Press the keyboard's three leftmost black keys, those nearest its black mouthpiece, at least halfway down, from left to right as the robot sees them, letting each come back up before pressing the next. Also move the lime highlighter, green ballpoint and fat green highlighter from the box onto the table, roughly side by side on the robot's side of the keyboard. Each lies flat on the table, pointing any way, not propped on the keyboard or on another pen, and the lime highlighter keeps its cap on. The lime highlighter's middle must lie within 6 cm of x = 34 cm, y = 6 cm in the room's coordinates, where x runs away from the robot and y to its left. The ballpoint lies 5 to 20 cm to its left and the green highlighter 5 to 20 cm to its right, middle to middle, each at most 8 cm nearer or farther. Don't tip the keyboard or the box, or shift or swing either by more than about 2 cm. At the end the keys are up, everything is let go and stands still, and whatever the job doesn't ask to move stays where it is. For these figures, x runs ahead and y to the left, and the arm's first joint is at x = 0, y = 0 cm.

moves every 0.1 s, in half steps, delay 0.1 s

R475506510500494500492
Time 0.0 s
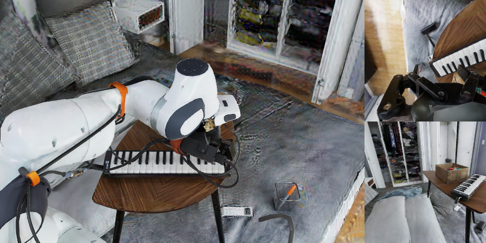C541 R521710447518597516416506554088e423627353

R449514520500488502492
R426520530500484502488
R410522533500482502493
R404520532502482502488
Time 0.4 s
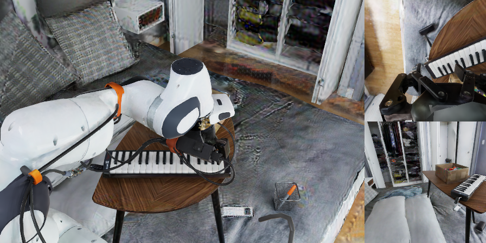C541 R514712451516597516413507548073e424627352

R404518530504482504493
R404518528504482504487
R404518528506482503493
R404520528506482503487
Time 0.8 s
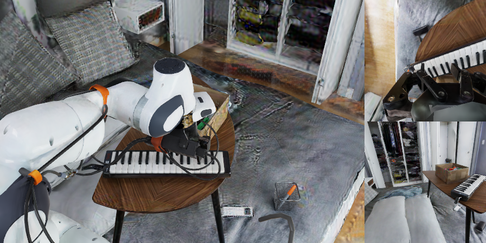C541 R502715456513598516408506539058e423628350

R404520530506482502493
R408520530506482502488
R410520531506484502494
R410520531506484502488
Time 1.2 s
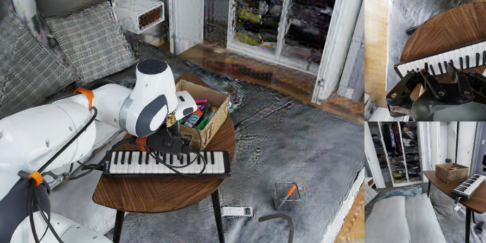C541 R489719460510598517405504530044e423629347

R410520533506484502492
R410520533506484502487
R408520534506484503493
R410520533506486503488
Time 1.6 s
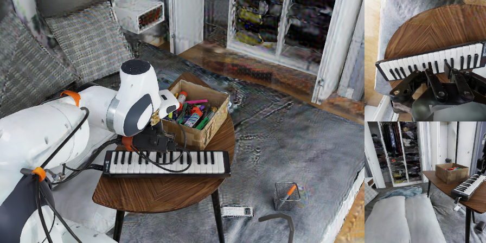C541 R477722465507598517402504520029e424629346

R412522533506486503493
R414522533506486503487
R415524535504486504493
R438520527504490502495
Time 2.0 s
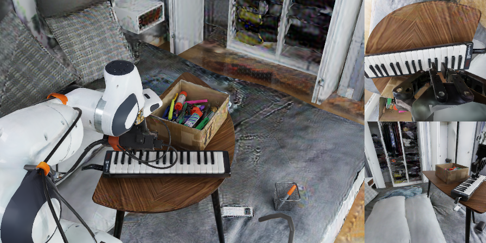C541 R464724469504598519401502512014e426629346

R442520527504492502493
R448518526504492504492
R446518525504492504495
R457514520504494504500
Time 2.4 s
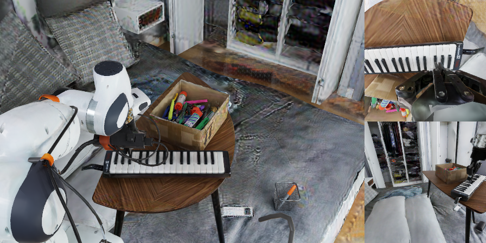C541 R457727473503598519400501506007e428628348

R463512519504496502493
R467510517504496502493
R467510517504498502495
R469508517504498504500
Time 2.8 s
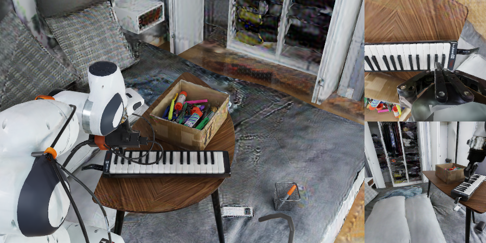C541 R453728474502598519400501502000e429628349

R471508514
R473508514504498504500
R473508514
R475506514
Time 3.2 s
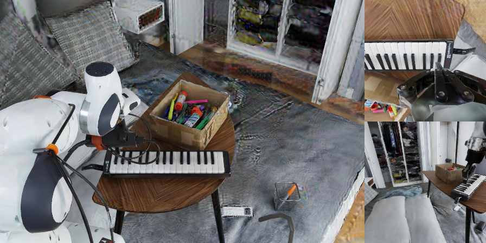C541 R450729475501598519400501500000e429627350

R481504512
R485502511
R489502509
R489500509
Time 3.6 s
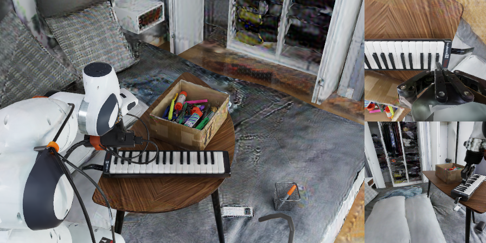C541 R449729476500598519400501500000e429627351

R489500509
R489500509
R491502507
R494502504
hold
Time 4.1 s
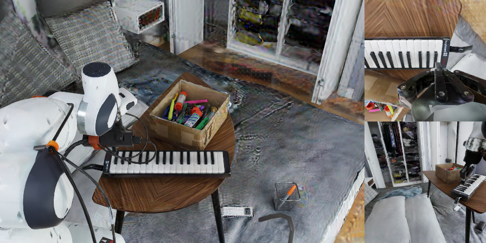C541 R447729477500598521400500501000e429627351

hold
hold
hold
R500514498
R500528498
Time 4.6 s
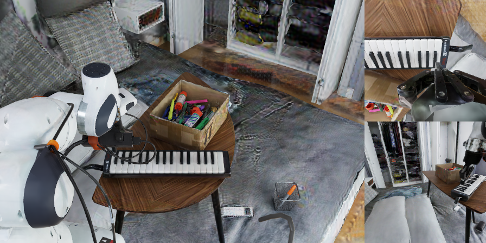C541 R447730477500598521400500501000e429627352

R500540498
R500548500
R500544500
R500538500
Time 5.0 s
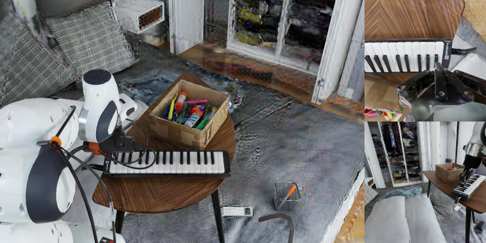C541 R447736477500598521400500501000e430626354

R498528502
R498520502
R498514502
R498514500
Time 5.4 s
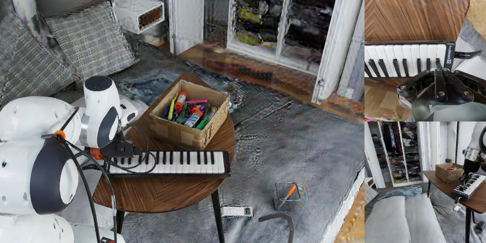C541 R447739477500598521400500501000e430625356

R498512500
R498510500
R498484498
R498458498
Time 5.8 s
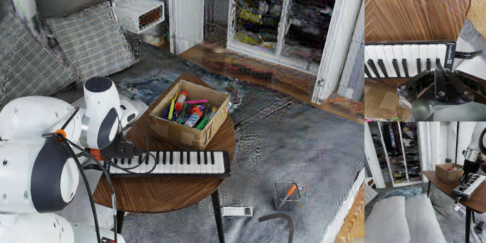C541 R447740477500598522400500501000e430625356

R518454499
R538454495
R544478492
R545504490
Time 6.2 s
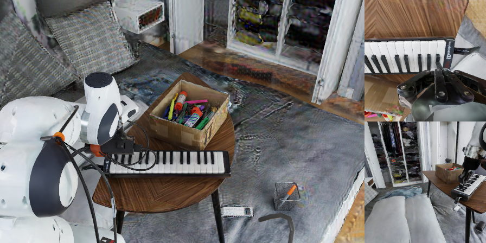C541 R449735478500597523400499503000e430626355

R535518489496494498500
R523526490496494496500
R518526495496494496500
R516522497498494496500
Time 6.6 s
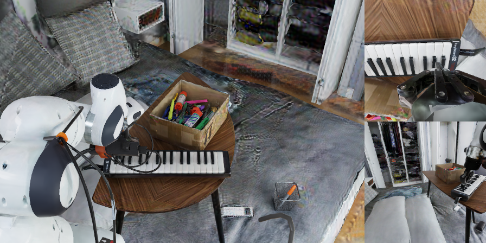C541 R451738477499598521400498503000e431625356

R514516497498494496500
R514514497498494496500
R514512497498494496500
R512510497500494496500
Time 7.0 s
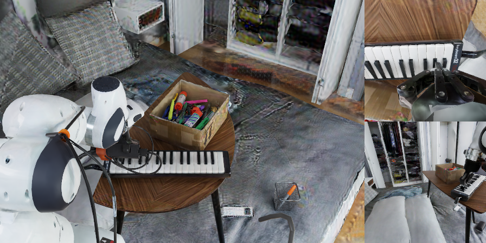C541 R451740477499598521400498503000e431625358

R512484497498494496500
R512458495498494496500
R530454496498494496500
R546454492498494496500
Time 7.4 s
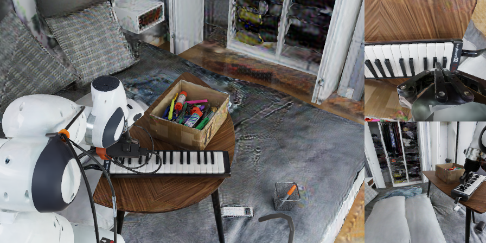C541 R451737478499598522400498503000e431625357

R549466490498494496500
R547490488496494496500
R539506487496494496500
R533512487494494497500
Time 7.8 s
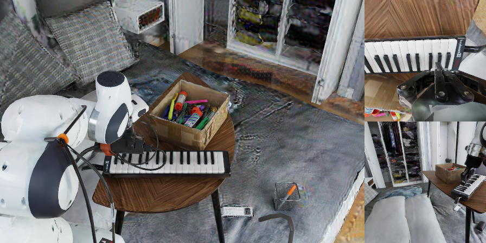C541 R455735478499597523400498503000e431625356

R527518490494494497500
R525520492496494496500
R523522492498494496500
R522522494498494494500
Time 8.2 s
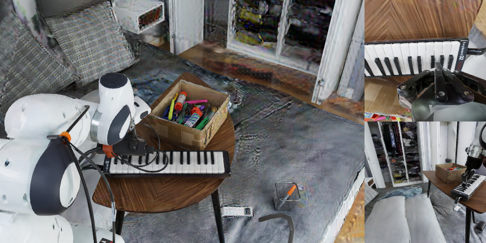C541 R456738478498598521400498503000e431625358

R522522494498494496500
R520518494498494496500
R520512496498494496500
R520508494498494496500
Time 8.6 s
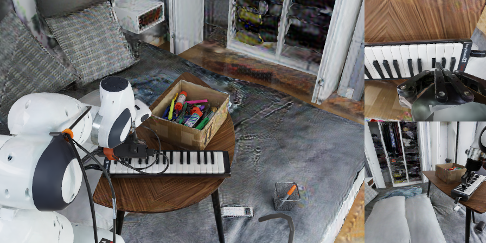C541 R456740478499598521400498503000e432625359

R520508494498494496500
R520508494498494496500
R520508494498494496500
R518508495498494496500
R516508495498496496500
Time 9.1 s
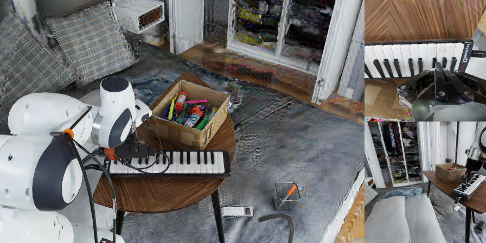C541 R457740478499598522400499501000e432625359

R512508495
R508508495
R506508496
R504508496
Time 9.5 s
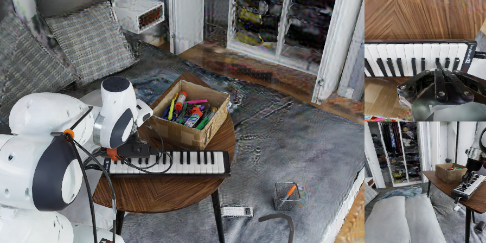C541 R458740477500598522400500500000e432625359

R502508496
R502508496
R502508496
R502508496
R502508496
R502508496
R502508496
R502508496
R508464505
R513420517494502500500
R523388538490502503500
R527364560490504505500
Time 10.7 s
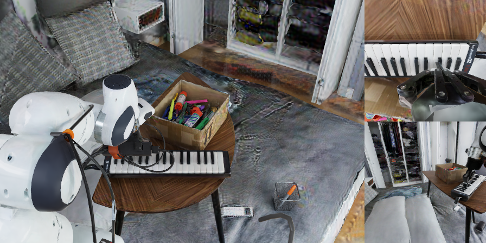C541 R461735478500598519400500501000e432625360

R528374574490504505524
R529396580491504507524
R531428588489504507520
R532450594487502507512
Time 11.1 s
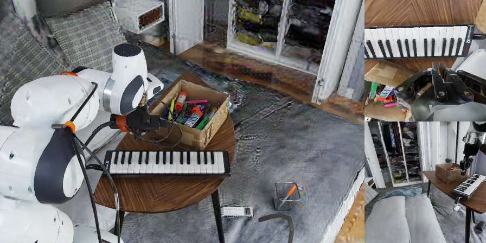C541 R467721487499599515400499503021e434624367

R534466598487502507500
R532474600486502505500
R532476602488502505500
R530474602489502507500
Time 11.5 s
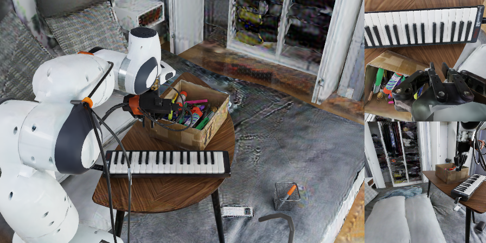C541 R475721499498600509400497505024e439624382

R530472602489502507500
R528468602489502507500
R527468604489502507500
R525468604491502507500
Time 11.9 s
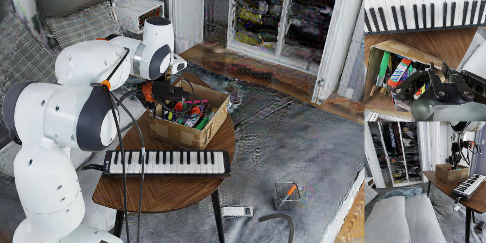C541 R483722511496600503400496507024e444627398

R509466582493500507500
R506466576495500506500
R500462570495500506500
R497460566497500506500
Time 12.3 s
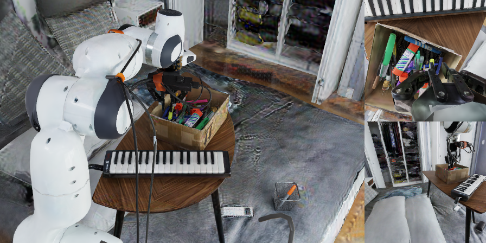C541 R489723520495600499400495509024e448632411

R490458555497500506500
R486460549498500506500
R484460543498500506500
R481458542498500506500
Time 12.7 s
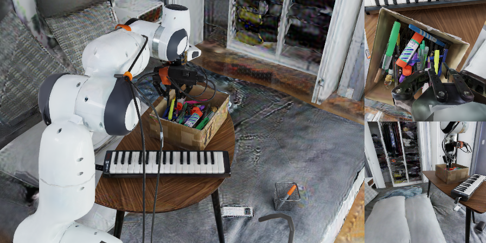C541 R492723526495600496401495509024e451637418

R479458538498500506500
R477458536500500506500
R477458534500500506500
R475458532500500506500
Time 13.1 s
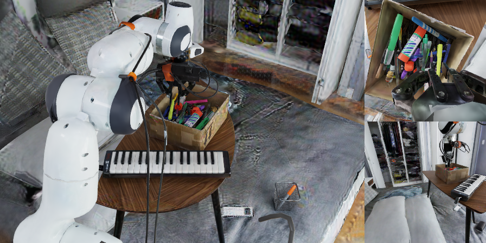C541 R494723529495600495401495510024e453640422

R474458530501500508500
R472458526500500506500
R468458521502500506500
R463458517502500506500
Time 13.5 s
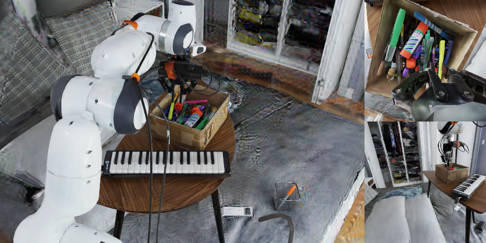C541 R496724532494600494401495510024e454642425

R461456513502500506500
R461456511502500506500
R461456511502500506500
R463462511502500506500
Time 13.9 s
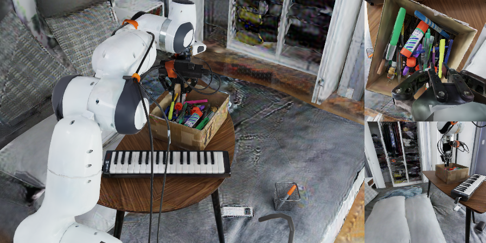C541 R495721532494600494401495510024e454643425

R469474509502500506500
R478486502
R490494497
R498500494
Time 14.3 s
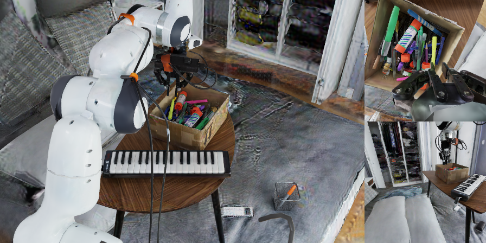C541 R491718534492600495401492509024e454643425

R500500494
R500500494
R500500494
R500502494
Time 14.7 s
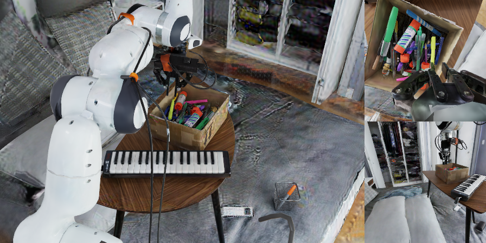C541 R491718534492599495401492509024e453643425

R500502496
R502502496
hold
hold
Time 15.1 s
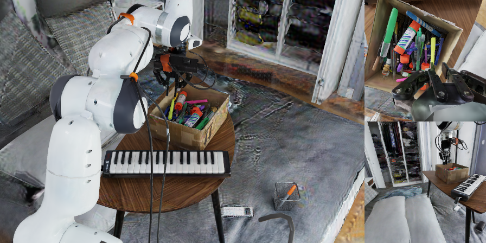C541 R491718533491599494401492510024e453643425

hold
hold
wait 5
R501528508
R503556510
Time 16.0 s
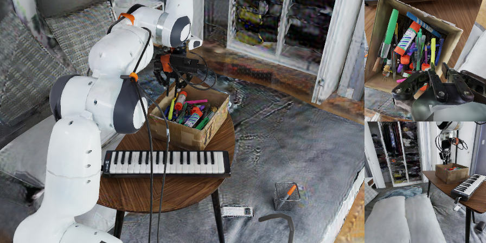C541 R491718533491599495401492510024e453642425

R503568510
R503572508
R502560506
R502548506
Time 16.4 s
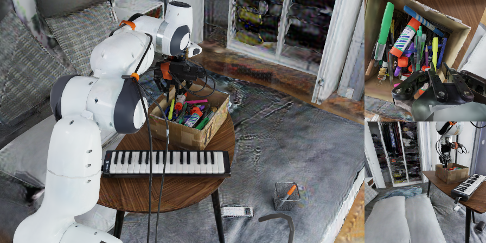C541 R491727533491599495401492510024e454643425

R502538504
R502532502
R502524504
R502516504
